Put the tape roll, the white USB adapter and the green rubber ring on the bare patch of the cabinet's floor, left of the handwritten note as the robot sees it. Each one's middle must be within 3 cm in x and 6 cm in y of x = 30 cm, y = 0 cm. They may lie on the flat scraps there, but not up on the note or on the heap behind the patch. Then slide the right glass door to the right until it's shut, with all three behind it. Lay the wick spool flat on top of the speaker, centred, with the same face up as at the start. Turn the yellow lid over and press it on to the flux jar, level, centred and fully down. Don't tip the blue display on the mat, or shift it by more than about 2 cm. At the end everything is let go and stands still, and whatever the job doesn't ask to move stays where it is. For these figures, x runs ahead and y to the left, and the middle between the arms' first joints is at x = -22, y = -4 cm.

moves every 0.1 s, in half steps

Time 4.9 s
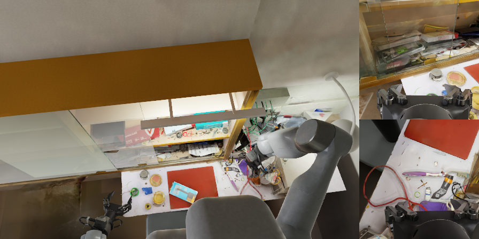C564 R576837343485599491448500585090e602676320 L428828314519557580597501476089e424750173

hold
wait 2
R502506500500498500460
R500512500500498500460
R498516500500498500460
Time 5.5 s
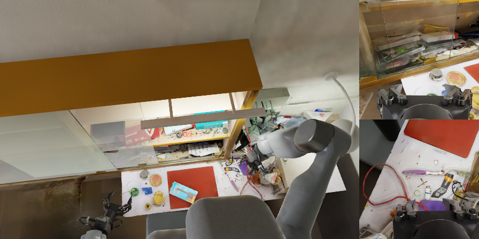C564 R577838344486599491448500585054e602677320 L428828314519557580597501476089e424750173

R496516499502496500465
R496516499502496500476
R495518497500496500488
R492534498
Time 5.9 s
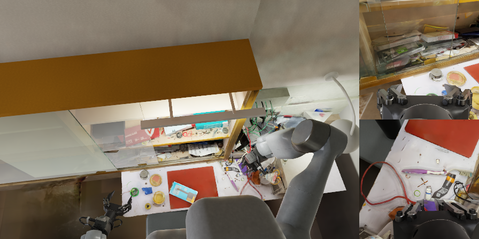C564 R577842344486599492446500584025e601680322 L428828314519557580597501476089e424750173

R490546498e501542513
R492554492e499550512
R488556491
R492544492
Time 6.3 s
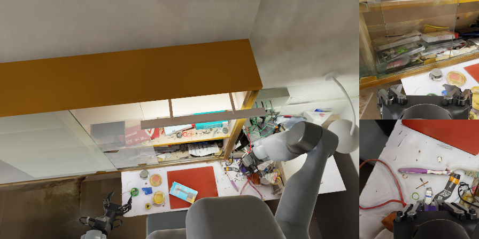C564 R576851343487599492445500584024e600688324 L428828314519557580597501476089e424750173

R494528492
R497512497
R496504499
R496502501500498500484
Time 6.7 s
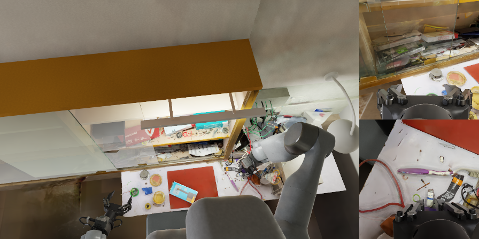C564 R575854342487599491445500584022e600691325 L428828314519557580597501476089e424750173

R496502501500498500484
R496500499500500500490
R498500500500500500495
R500500500500500500495
R500500500500500500495
R498500500500500500504
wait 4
R504478501
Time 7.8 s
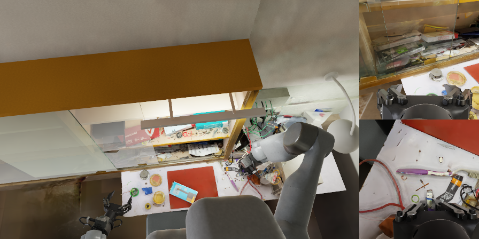C564 R575853342487599491445500583014e600689325 L428828314519557580597501476089e424750173

R507456504
R502428509501504502500
R494412509501508504500
R444420501503526513500
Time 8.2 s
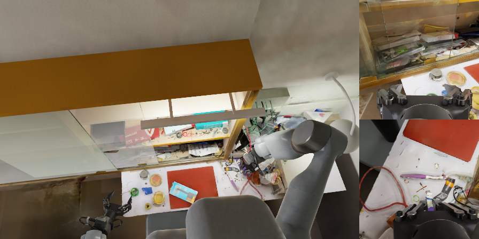C564 R572840343484598493450498587014e603680321 L428828314519557580597501476089e424750173

R399438494504540519500
R374454492501548529500
R373462506502556533500
R389476518502560533500
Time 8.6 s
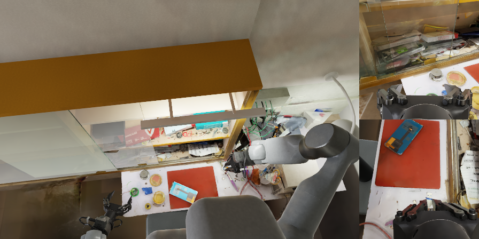C564 R548831345464593505487490599014e610679316 L428828314519557580597501476089e424750173

R396488522502560533500
R405498526500562533500
R407502527500562535490
R410504530500560535504
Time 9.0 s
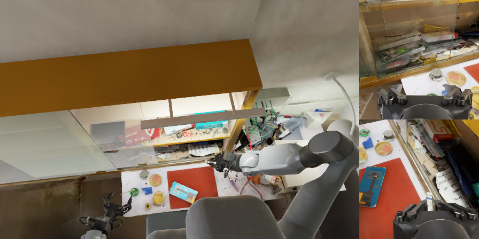C564 R528829353449581528536490593014e616692316 L428828314519557580597501476089e424750173

R409508527498560534500
R410526532499548529500
R410542530499536520500
R428556534498520510500
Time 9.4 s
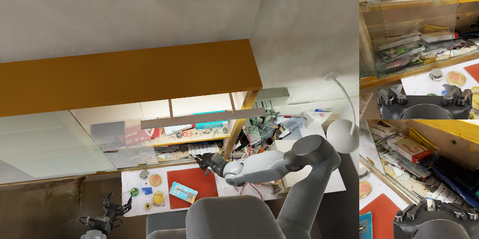C564 R512834362448572546565499576014e610709320 L428828314519557580597501476089e424750173

R435562531499504506500
R453558534
R462552528
R475534519
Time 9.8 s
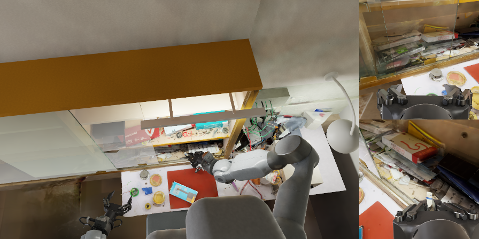C564 R503844368447571546566500575014e601719324 L428828314519557580597501476089e424750173

R483520512
R492510506
R497502503
R500500502500500500514
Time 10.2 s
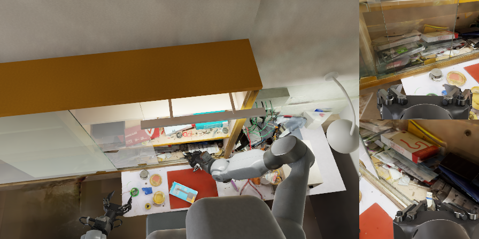C564 R501846369447571546566500575015e598721325 L428828314519557580597501476089e424750173

R500500502500500500513
R500500502500500500509
hold
hold
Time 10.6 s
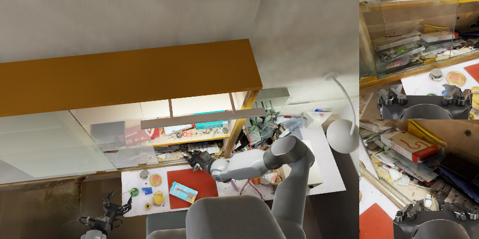C564 R501846369447571546566500575026e599720324 L428828314519557580597501476089e424750173

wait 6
R511486490
R521472480
R543450467
R557436458
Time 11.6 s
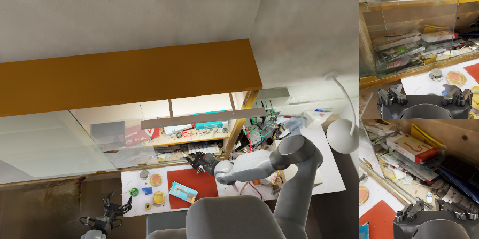C564 R506839363447571546566500576026e605714322 L428828314519557580597501476089e424750173

R576436449498494491500
R590442444494488484500
R607458442491476471500
R619474441489466460500
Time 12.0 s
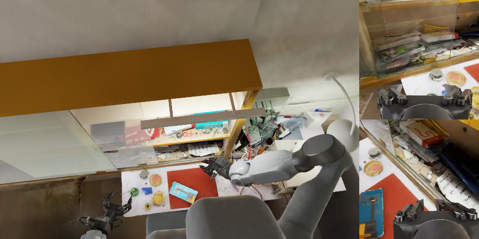C564 R525831349454583533553496585026e616698316 L428828314519557580597501476089e424750173

R624482446488462458500
R624486446486460457500
R628496457488460456500
R630506466488460456500
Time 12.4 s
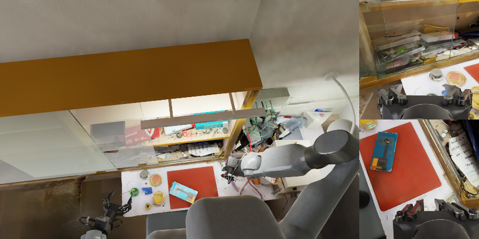C564 R550831337476596512523494597026e616681313 L428828314519557580597501476089e424750173

R632524483489464460500
R633538502491468463500
R614554505491476471500
R589564505493482478500
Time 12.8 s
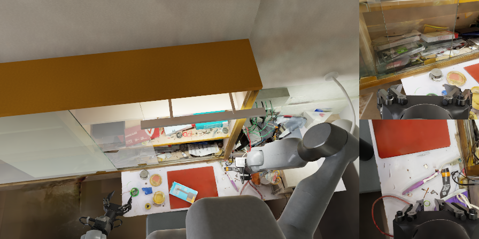C564 R574839337497600502501498600026e608678317 L428828314519557580597501476089e424750173

R550564498495490486500
R516556494497496495500
R501532496
R500512498
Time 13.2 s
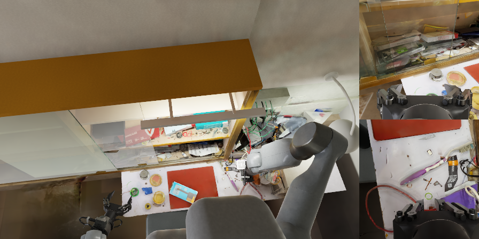C564 R579848336501600500498500600026e604684321 L428828314519557580597501476089e424750173

hold
hold
hold
R498512500
R496524499
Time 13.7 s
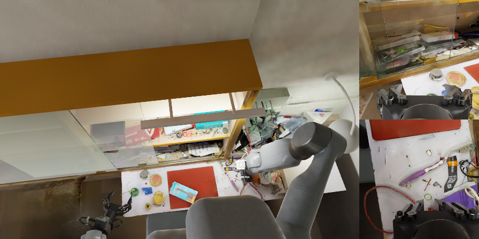C564 R578849336501600501498499600026e604686322 L428828314519557580597501476089e424750173

R499530498
R499528496
R500522498
R499516498
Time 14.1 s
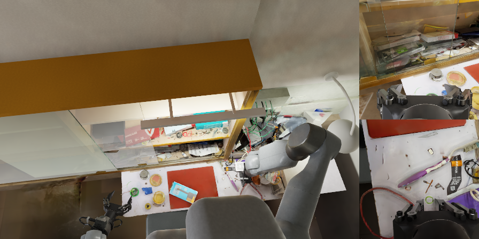C564 R578854336501600500498500600026e603690323 L428828314519557580597501476089e424750173

R500508500
hold
R500502500501500502495
R500502500501500502495
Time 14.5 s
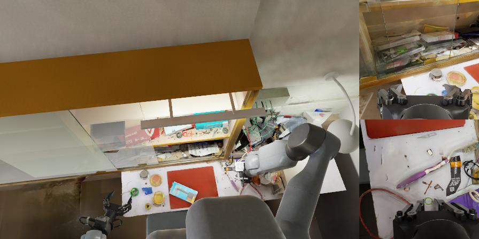C564 R578854336501600501497499600023e603690323 L428828314519557580597501476089e424750173

R501502496500500500494
R503502497500500500494
R503502497500500500494
R502502499500500500494
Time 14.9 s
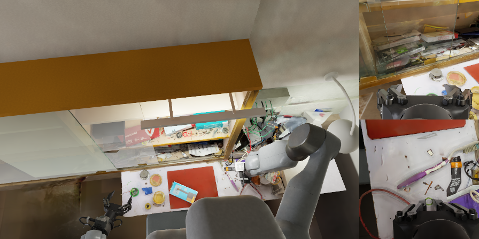C564 R577855336500600501497499600018e603690323 L428828314519557580597501476089e424750173

R502502499498500500494
R502502499498500500495
R504502499500500500507
R502502499
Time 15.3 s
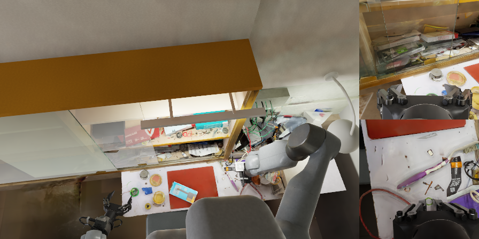C564 R577855336500600501497499600017e603690323 L428828314519557580597501476089e424750173

R502502499
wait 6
R502480499
R502458499
R494428501502504500500
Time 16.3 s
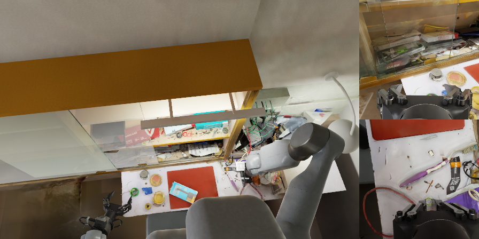C564 R578849335500600501498499600017e605686322 L428828314519557580597501476089e424750173

R485410503503506503500
R436418501507516514500
R397434502511528523500
R372450502513532530500
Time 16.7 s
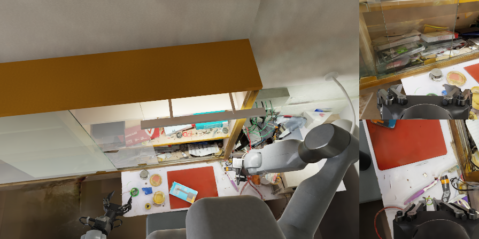C564 R563835336490599508513494599017e610678316 L428828314519557580597501476089e424750173

R368460509513534532500
R368476517513534532500
R370490526513534532500
R370498528512534534500
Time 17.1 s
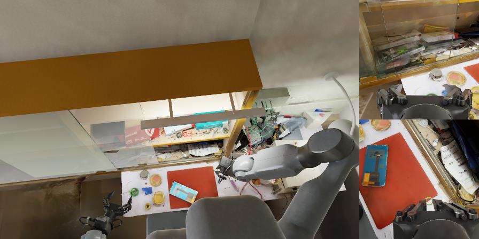C564 R537830343472593524541489591017e614687316 L428828314519557580597501476089e424750173

R371502530512536534500
R372504528511536531500
R370504528511534531500
R370506528511532531500
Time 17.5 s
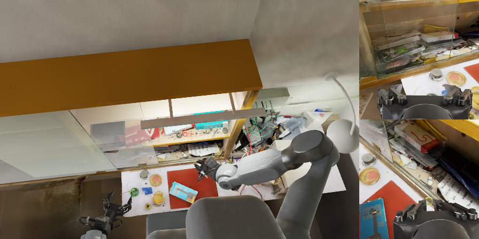C564 R512829352460581544566492574017e607704322 L428828314519557580597501476089e424750173

R372510526511532530500
R386528530507524522500
R400544531504514517500
R427554544502508509500
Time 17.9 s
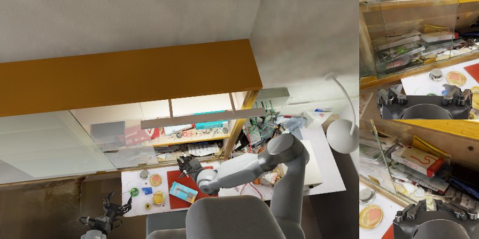C564 R491835361457572555578500562017e593721326 L428828314519557580597501476089e424750173

R446562543
R459552540
R467544533
R476532521
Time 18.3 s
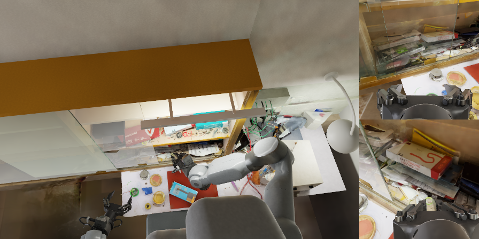C564 R484845368457572555579500562017e584728327 L428828314519557580597501476089e424750173

R484520515
R490508506
R494500501
R496500499500500500514
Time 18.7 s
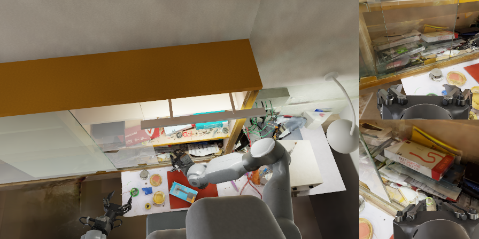C564 R483847370457572555579500562019e582730327 L428828314519557580597501476089e424750173

R496500499500500500509
R498498500500500500505
hold
hold
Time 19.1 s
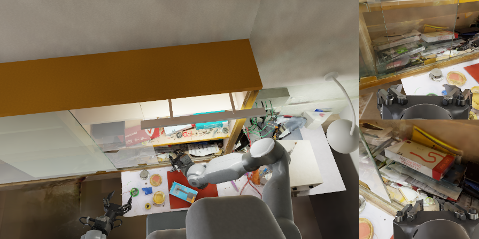C564 R483847369457572555579500562027e582730327 L428828314519557580597501476089e425750173

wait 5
R509488490 L513508489496498501494
R517476481 L528516478491496502494
R531456466 L556528458483494502482
R542440455 L571536445479492503485
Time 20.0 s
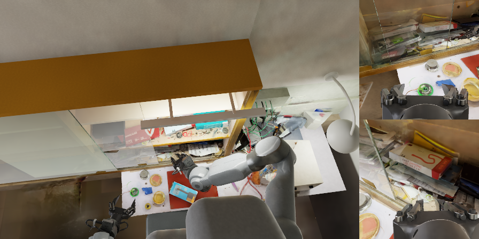C564 R486840364457572555579500562027e588725327 L434833307514565575598501481076e429749171

R557436444501496502500 L589538437477490501475
R570436441501492502500 L595542432475490502482
R599452440503486503509 L587546449477492501478
R612460445506478508509 L574550467481492502486
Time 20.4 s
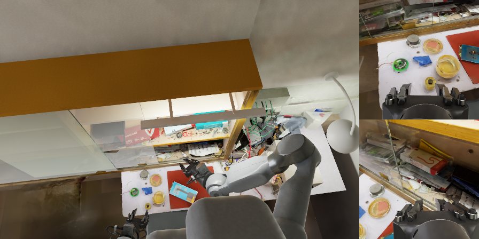C564 R499827351448568552571501570031e605715322 L451843295507578563599501488048e438750167

R629474443505478505514 L542542498491496502492e504530519
R634474448505480505510 L520536517e479530528
R630472447504480507513 L498520516
R634474450505480505509 L501508504
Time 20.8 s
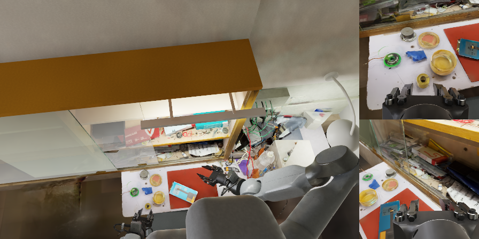C564 R522821338435563543556501583047e629703305 L455848297506579561599501489044e437754171

R624474454505482505512
R616474462507484506508 Le478498505
R590480477505490505508 Le476498506
R566488489503496503500
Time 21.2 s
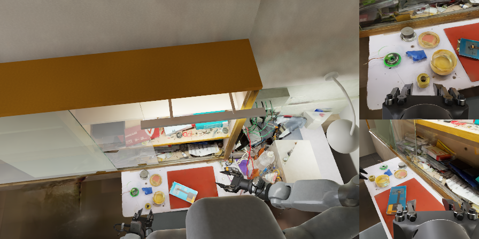C564 R541817329427558536545501590058e644696284 L455849297506579561599501489044e435754171

R532492497
R514498503
hold
hold
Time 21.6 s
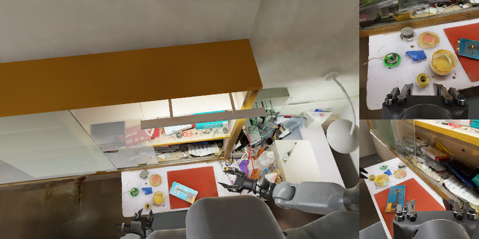C564 R544816330427558536545500590060e646696280 L455849297506579561599501489044e435754171

R501502496
R501502496
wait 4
L502514511
L503526521499500498500
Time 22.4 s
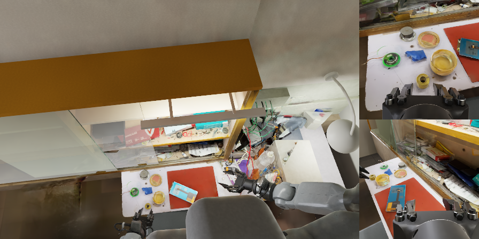C564 R544816329427558536544500590060e646696280 L455850298506579561599501489044e435755173

L503528523
L502524517
L502514507500498500492
L502506500500498500492e491500504
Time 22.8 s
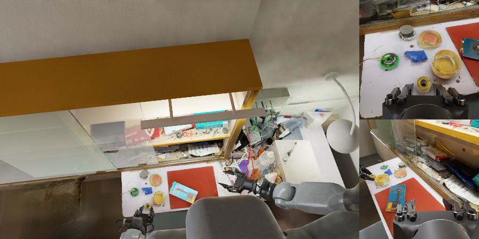C564 R544816329427558536544500590060e646696280 L455854301506579561599500490040e435759176

L502502499500500500484e487498503
L500500498500502502484
L500500500500500500487
L500500500500500500493
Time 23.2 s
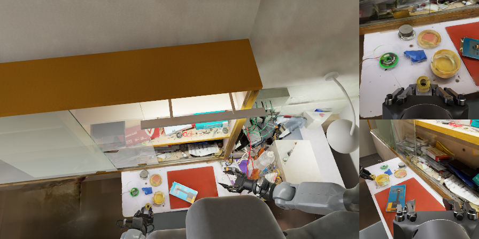C564 R544816329427558536544500590060e646696280 L455854301506579561599500489027e434759176

L498500500500500500494
L500500500500500500494
L500500500500500500504
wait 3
L500478498
L499458496
L505430505
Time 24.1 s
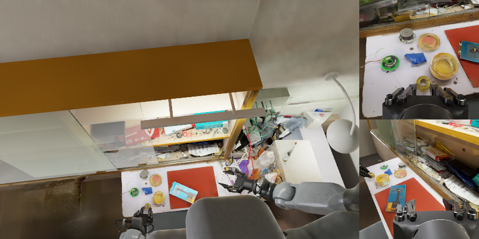C564 R544816329427558536544500590060e646696280 L455849301506580560599500489027e432758176

L511414513
L537430558e472530540
L557456594502502500500e371552631
L573466615504506501500
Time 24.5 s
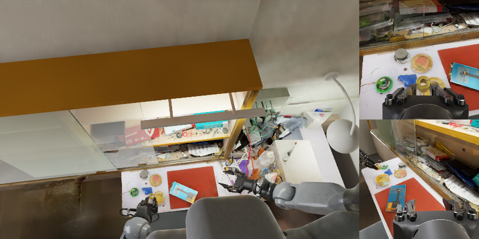C564 R544816329427558536544500590060e646696280 L463837313506579560600500491027e421763190

L570472610501510502500e387548701
L574476609502508500500e439544693
L565476613503506503500
L570486612
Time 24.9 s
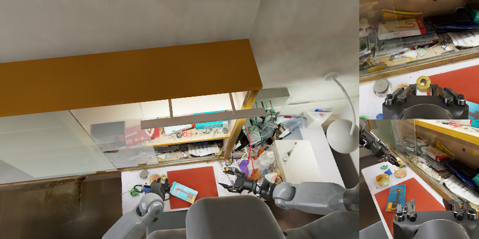C564 R544816329427558536544500590060e646696280 L478833335508579560599500487027e409772227

L565494615e522526656
L555516610e531518635
L546530608501504502500
L531554584
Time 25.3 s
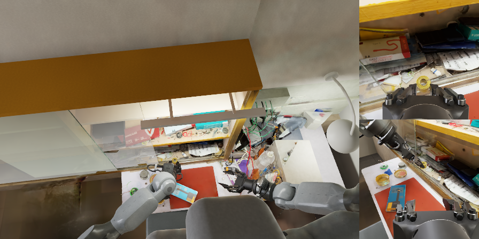C564 R544816329427558536544500590060e646696280 L490836357510579561599499485027e415777252

L512562569
L501562548e506488559
L501552537e498482559
L495534528
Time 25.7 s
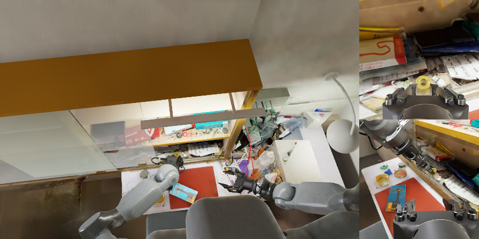C564 R544816329427558536544500590060e646696280 L491847367509579561599500485027e418775263

L496524516
L502512507e495490521
L500504502e493490519
L498498501500500502514
